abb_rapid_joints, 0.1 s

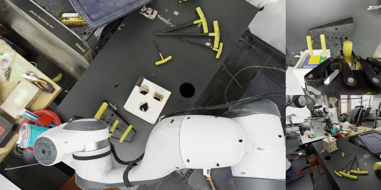R joints 19 42 14 -77 -24 109 126, 638 297 186, 0 -24 -97, 100 5 -2, 19. Camera 476 209 1111, 8 -11 -99, -83 -56 0
MoveAbsJ [19.2,42.3,13.8,-76.6,-23.5,108.8,125.5], vmax, fine, tool0;
g_MoveTo 19.3;

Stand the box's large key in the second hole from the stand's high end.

MoveAbsJ [18.8,42.4,14.0,-77.6,-23.3,110.4,125.5], vmax, fine, tool0;
g_MoveTo 0.0;
